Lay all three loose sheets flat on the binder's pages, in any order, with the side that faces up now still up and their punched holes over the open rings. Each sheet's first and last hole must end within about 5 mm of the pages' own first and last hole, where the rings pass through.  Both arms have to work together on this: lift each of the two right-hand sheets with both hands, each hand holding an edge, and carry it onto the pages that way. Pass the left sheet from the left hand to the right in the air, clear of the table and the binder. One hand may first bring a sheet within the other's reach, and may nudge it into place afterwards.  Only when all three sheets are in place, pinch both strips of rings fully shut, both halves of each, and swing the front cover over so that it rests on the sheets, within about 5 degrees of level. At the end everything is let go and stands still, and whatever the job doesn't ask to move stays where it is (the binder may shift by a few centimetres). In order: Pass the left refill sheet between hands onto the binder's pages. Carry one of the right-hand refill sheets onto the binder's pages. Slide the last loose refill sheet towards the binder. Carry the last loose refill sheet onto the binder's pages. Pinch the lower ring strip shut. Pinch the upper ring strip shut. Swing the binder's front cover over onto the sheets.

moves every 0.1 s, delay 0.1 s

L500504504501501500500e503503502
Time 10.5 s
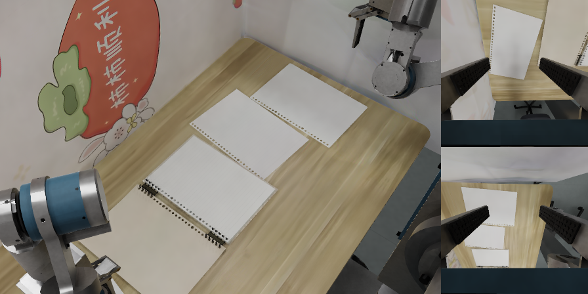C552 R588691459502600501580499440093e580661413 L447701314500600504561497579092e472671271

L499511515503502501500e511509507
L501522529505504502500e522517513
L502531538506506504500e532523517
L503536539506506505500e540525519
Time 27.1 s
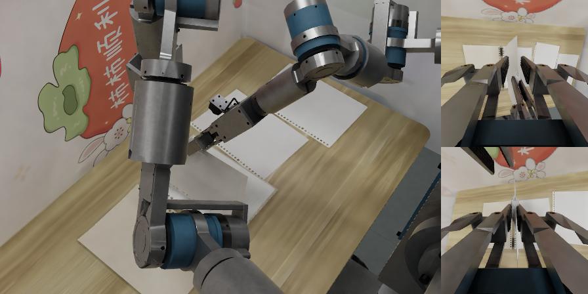C552 R485689393446581523561518577009e577659418 L472674398495596526562483576025e480637317

L484463466
L492479480
L497494495
hold
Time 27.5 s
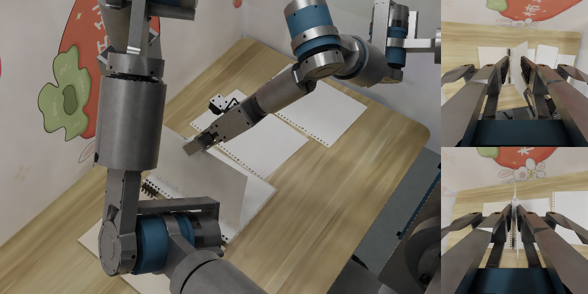C552 R485689393446581523561518577009e577659418 L466662388494596526562483576025e473631313

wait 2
R500502495498498500493e502503499
R500507482493494500493e506511496
R500513465487490500493e513521490
R500514453481488501493e520530484
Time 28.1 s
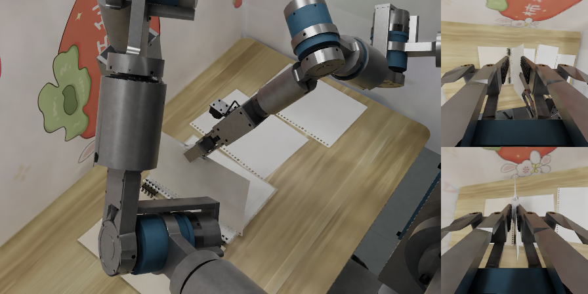C552 R485691388446583515557523579009e580662416 L466662388495596526562483577025e473631313

R500510448477487504493e527537479
R499503452474488507493e535540476
R498497465473491510493e541541472
R497493485473497513493e547539469
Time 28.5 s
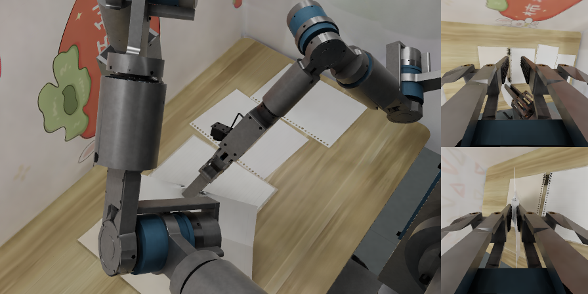C552 R485693368440577477539553575009e592677407 L466662388495596526562483577025e473631313

R497494508475503515493e552535466
R500500531479509515493e553529465
R506509550484513512493e552522466
R513518562489516510493e548515468
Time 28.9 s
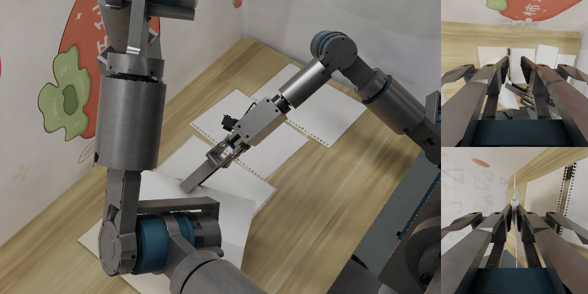C552 R484691374424551459527581552009e612690394 L466662388495596526562483577025e473631313

R519524565493517507493e544510471
R523527559496515504493e537506477
R521522547499512502493e528503483
R515515528500507501493e517501490
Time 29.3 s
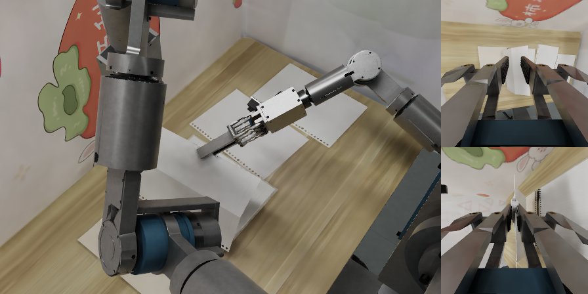C552 R491700399412540473528588538009e629695383 L466662388495596526562483577025e473631313

R506506510e507500496
R501502502
hold
hold
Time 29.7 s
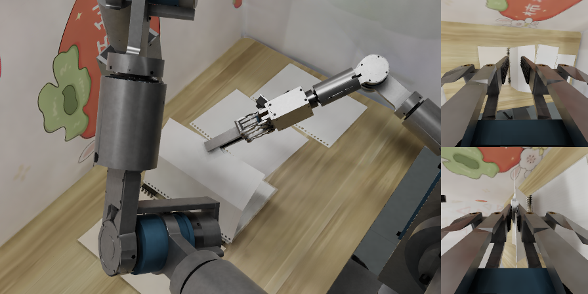C552 R493703404411539477529588537009e633695381 L466662388495596526562483577025e473631313

hold
R504508506e502500498
R513526518e505499496
R521538527e508499495
R519531522e506499496
R510514509e503500498
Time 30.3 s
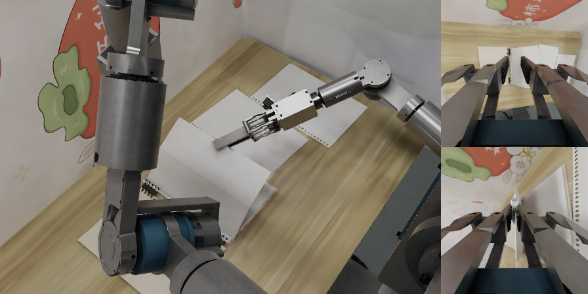C552 R499713412411539478529588538009e634695380 L466662388495596526562483577025e473631313

R502503501
hold
hold
hold
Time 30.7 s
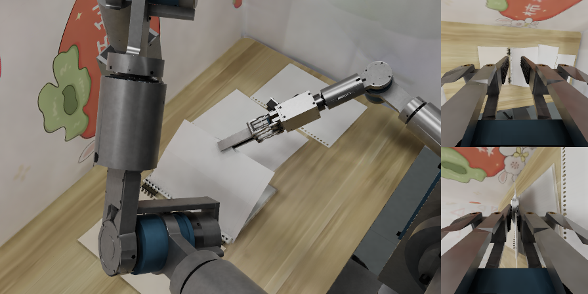C552 R500715414411539478529588537009e635695380 L466662388495596526562483577025e473631313

R501513502e501500499
R505538507e503500498
R507543508e504500498
R504522504e502500499
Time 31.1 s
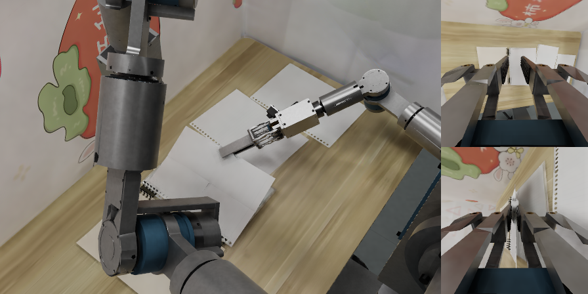C552 R502725414411539477529588538009e635695379 L466662388495596526562483577025e473631313

R501504501
hold
hold
hold
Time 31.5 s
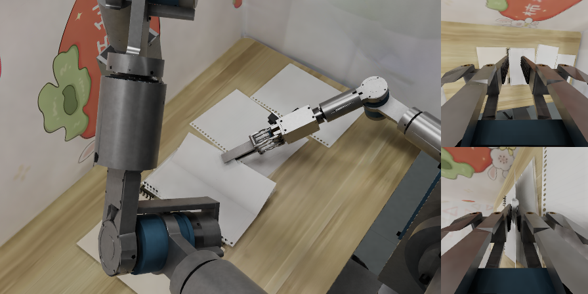C552 R502728415411539477529588537009e636695379 L466662388495596526562483577025e474632313

L503504500501499498500e501505499
L510514501502495494500e503516498
L518527501503490489500e508530496
L526537500503486484500e513543493
L533545498503482479500e519553489
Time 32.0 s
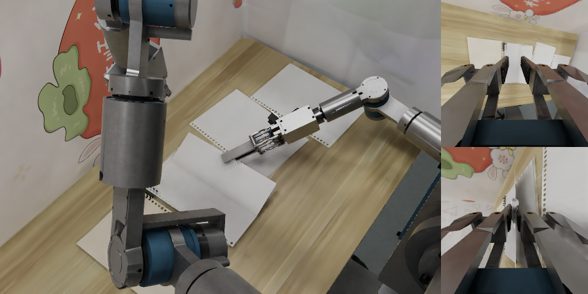C552 R502728415411539477529588537009e636695379 L472670389503596529551474582025e476641311

L537550495503478475500e526560484
L539553490501474472500e533564479
L539552485499471470500e540564474
L537550480498469470500e545561469
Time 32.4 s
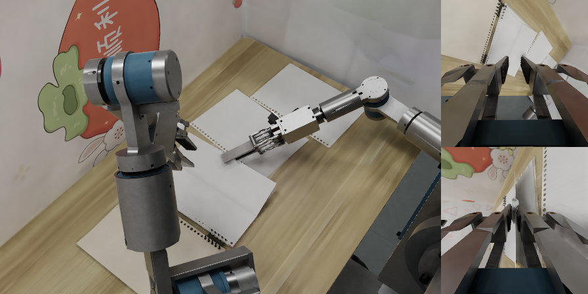C552 R502728415411539477529588537009e636695379 L487690386526589538506460591025e487665304

L534548475496468471500e549555466
L530545471493468472500e551546465
L526541470492470474500e550537466
L521535470492473478500e546528468
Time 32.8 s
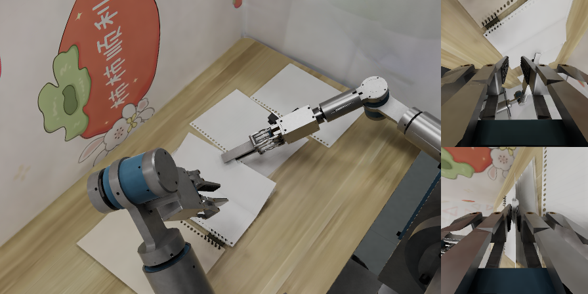C552 R502728415411539477529588537009e636695379 L501709376541577548448476582025e507686291

L517528472493478482500e539520473
L512521478494484487500e530513479
L507513487496490492500e518507488
L503505495499496497500e508503495
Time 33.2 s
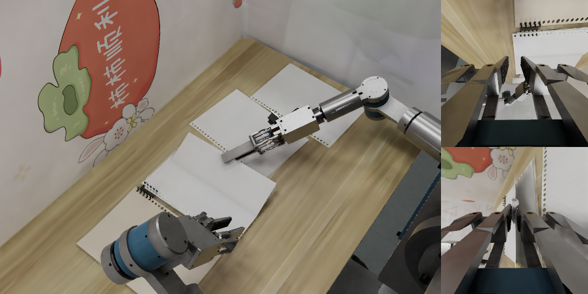C552 R502728415411539477529588537009e636695379 L507719366544572554424499564025e522694281

hold
hold
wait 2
L501508505e498502495
L505527516e496506482
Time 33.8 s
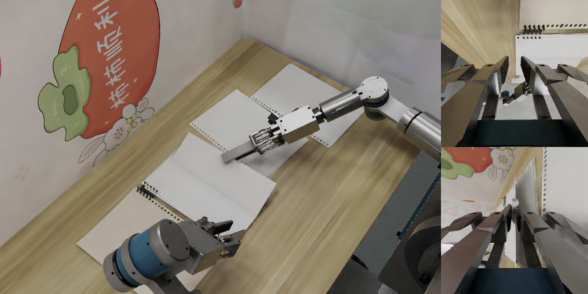C552 R502728415411539477529588537009e636695379 L507720366543571555422500562025e523695279

L510544521499499500500e495508472
L510540514e496506475
L505519504e499503488
L501504500
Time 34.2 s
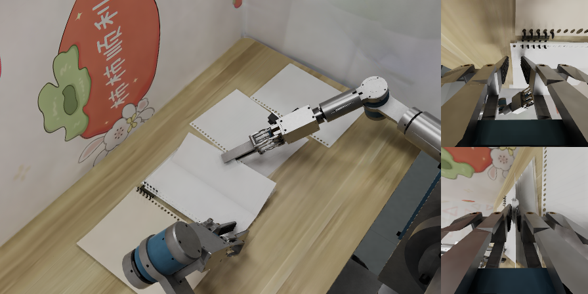C552 R502728415411539477529588537009e636695379 L510734372543572555421500561025e522697271

hold
hold
hold
L500500500500500500475
L500500500500500500475
